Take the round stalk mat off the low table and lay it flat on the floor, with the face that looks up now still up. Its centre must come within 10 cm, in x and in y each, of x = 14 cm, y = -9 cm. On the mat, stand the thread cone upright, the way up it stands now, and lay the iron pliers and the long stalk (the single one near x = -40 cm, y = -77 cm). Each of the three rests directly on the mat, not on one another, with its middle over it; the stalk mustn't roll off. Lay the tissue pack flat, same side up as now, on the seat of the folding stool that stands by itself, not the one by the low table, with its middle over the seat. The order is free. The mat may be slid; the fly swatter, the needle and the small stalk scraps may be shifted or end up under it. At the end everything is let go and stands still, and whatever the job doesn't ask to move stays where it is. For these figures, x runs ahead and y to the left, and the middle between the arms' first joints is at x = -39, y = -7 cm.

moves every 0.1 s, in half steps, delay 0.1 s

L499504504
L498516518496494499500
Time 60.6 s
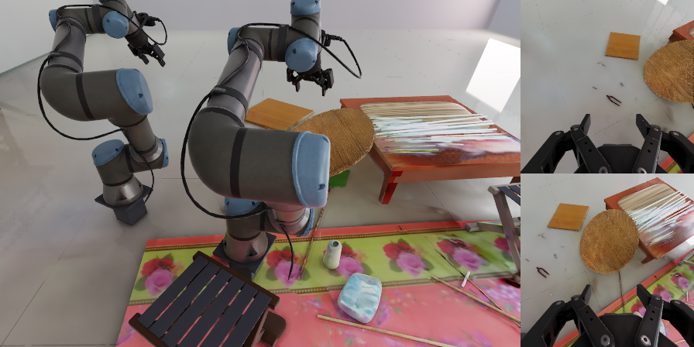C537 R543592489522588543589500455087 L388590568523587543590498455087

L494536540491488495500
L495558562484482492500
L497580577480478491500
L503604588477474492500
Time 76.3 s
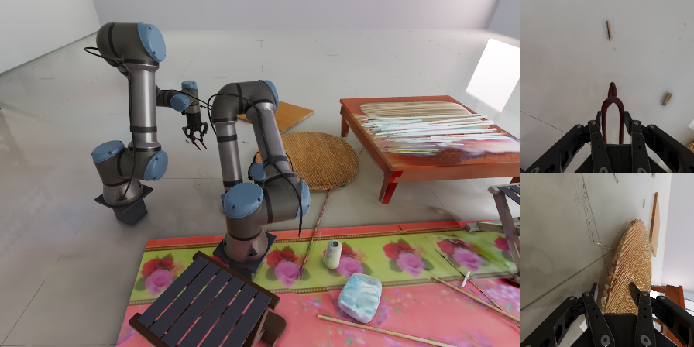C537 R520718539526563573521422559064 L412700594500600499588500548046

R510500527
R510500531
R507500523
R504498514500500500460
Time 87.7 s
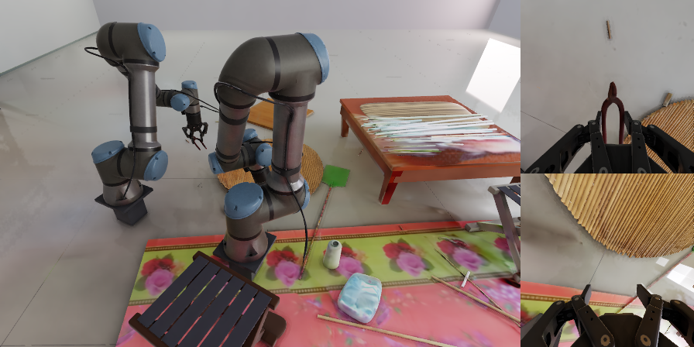C537 R513705477530595491586476544087 L412700594500600499588500548046

R581492462503542510500
R584490453505544510500
R587488443504546512500
R588486435507550511500
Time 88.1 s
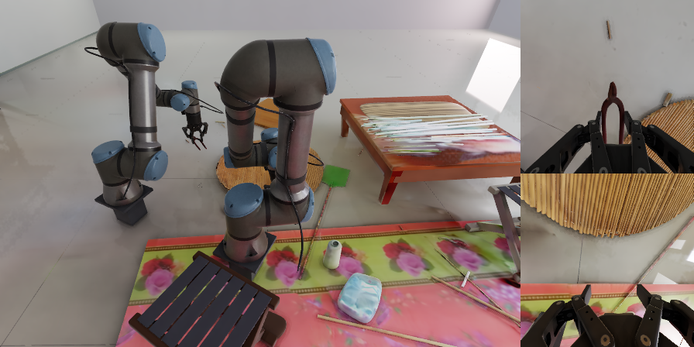C537 R530703468520597486597483515087 L412700594500600499588500548046

R587486426507552511500
R583486419509552510500
R579484413511552510500
R572484408512552508500
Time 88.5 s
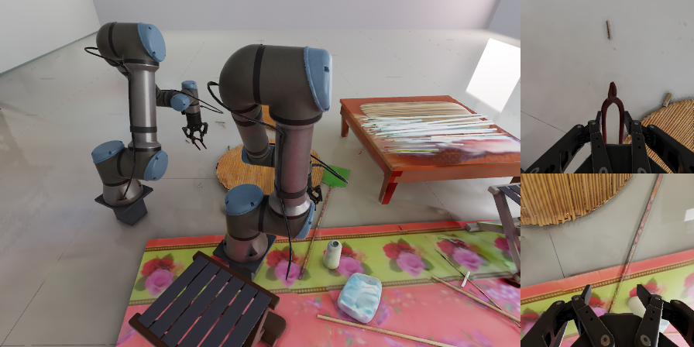C537 R544701455509598485598488486087 L412700594500600499588500548046

R564482406513550506500
R557482403511548504500
R550482405512546502500
R541484406510542501500
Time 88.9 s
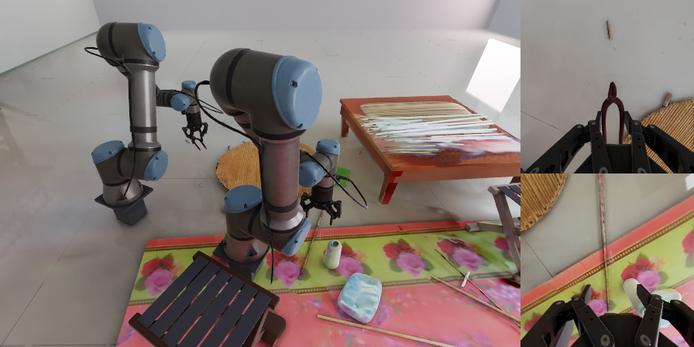C537 R555698437502600491589494455087 L412700594500600499588500548046

R532484414510538501500
R526486420508534501500
R517488432509530499500
R513490443507524498500
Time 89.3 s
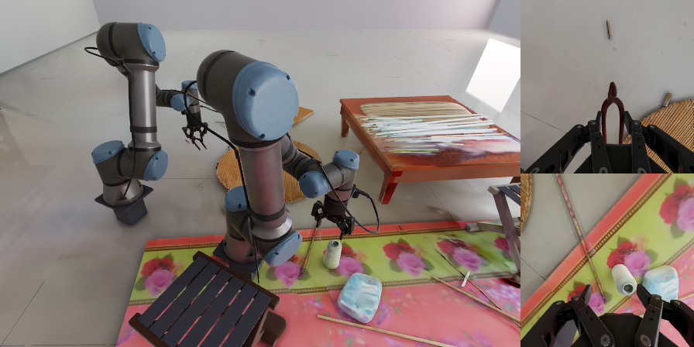C537 R561695420499600497574499433087 L412700594500600499588500548046

R508492458505518498500
R505494474502510501500
R503496491
hold
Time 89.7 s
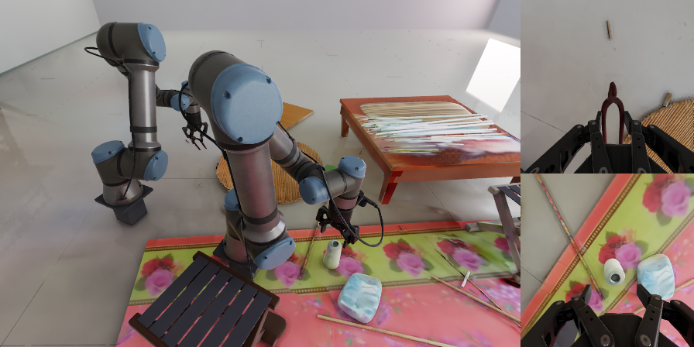C537 R562694414500600500568500427087 L412700594500600499588500548046

hold
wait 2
L516502508500504500490
L566508523500512500490
L635518538500526500490
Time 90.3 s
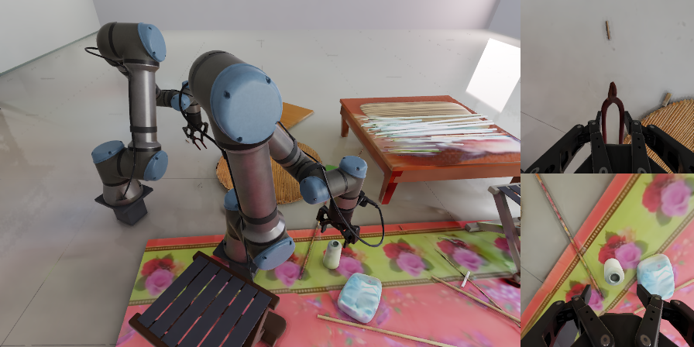C537 R562694414499600500568500427087 L414700595500600500588500547046

L698530539500536500490
L741540526500542500490
L761550499500544500490
L750552474500540500490
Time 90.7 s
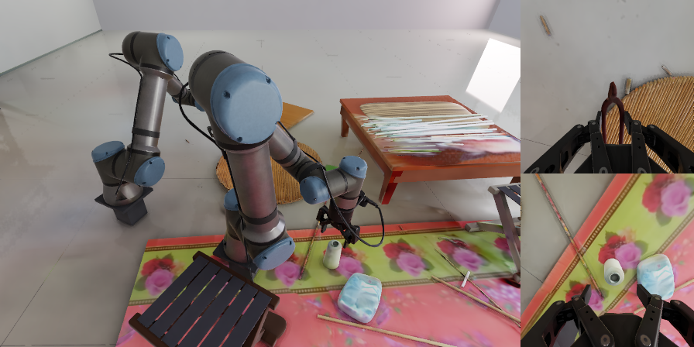C537 R563694414499600500568500427087 L450706601500600500597500526046

L707548458500534500490
L635534464500522500490
L560518479500510500490
L515506494
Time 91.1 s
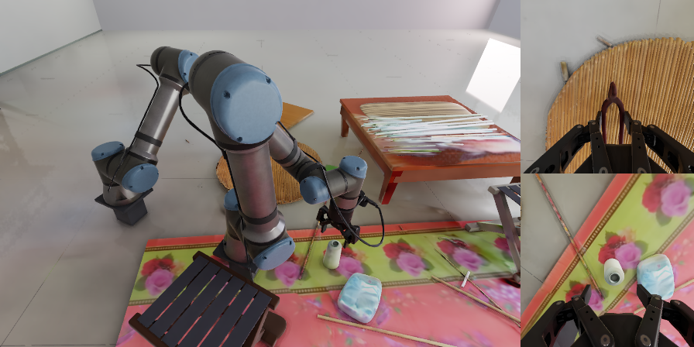C537 R563694414500600500568500427087 L484713596500600500600500507046

hold
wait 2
R508510503 L500508500
R516518503 L500514500
R521524505 L500518500
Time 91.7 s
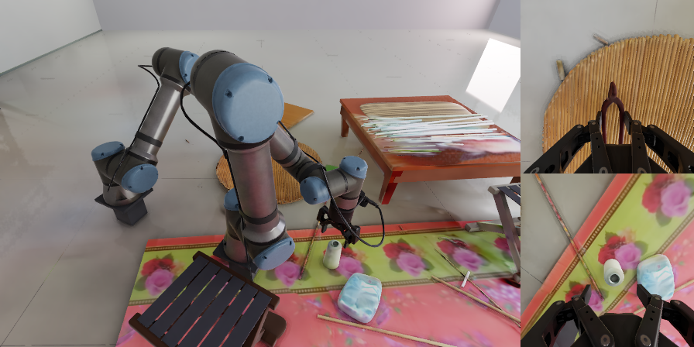C537 R564696415500600500568500427087 L485714595500600500600500507046

R516518503 L501516498
R508522503500500500490 L499518497
R503526499500500500490 L499520497
R499534497500500500491 L499522497
